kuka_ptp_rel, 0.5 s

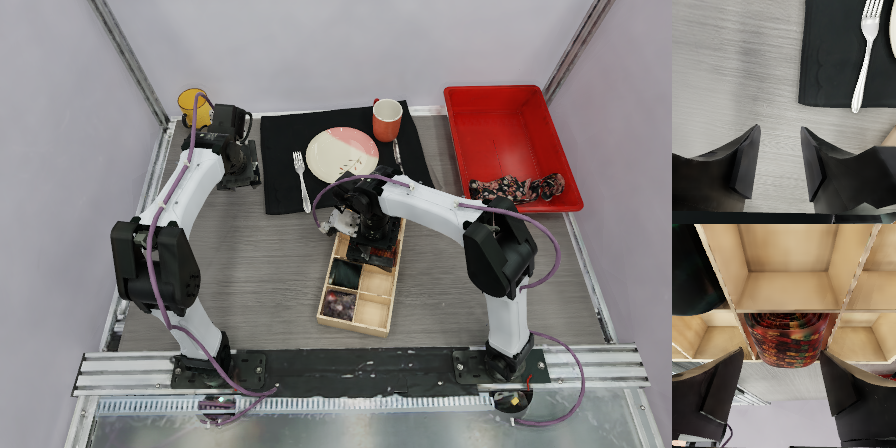R joints 45 116 92 -69 1 -30, 252 -76 67, -4 -4 -100, 97 -24 -3, 79. L joints -8 100 85 -46 -9 -16, 406 265 145, 50 9 -86, 16 -99 0, 40. Camera -138 39 911, 48 1 -87, -2 -100 -2

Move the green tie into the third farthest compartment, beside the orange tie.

R: PTP_REL {A1 5.12, A2 3.08, A3 16.54, A4 -12.60, A5 -1.61, A6 4.98}
R: GRIP(64.5)
L: GRIP(39.9)
